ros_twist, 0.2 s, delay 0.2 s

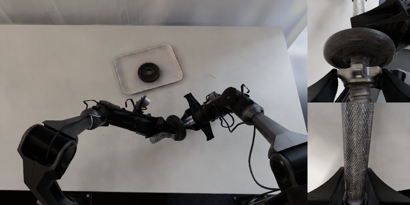R 279 -80 100, -2 53 -85, -85 -46 -27, 25. L 238 -16 127, -11 -89 -45, -7 -45 89, 54. Camera -14 21 930, 41 1 -91, 1 -100 -1

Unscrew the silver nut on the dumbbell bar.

right_twist: {linear: {x: -0.003, y: 0.000, z: 0.000}, angular: {x: 0.02, y: 0.03, z: 0.05}}
right_gripper: {position: 0.000}
left_twist: {linear: {x: -0.002, y: 0.005, z: 0.000}, angular: {x: 0.00, y: -0.01, z: -0.01}}
left_gripper: {position: 0.035}
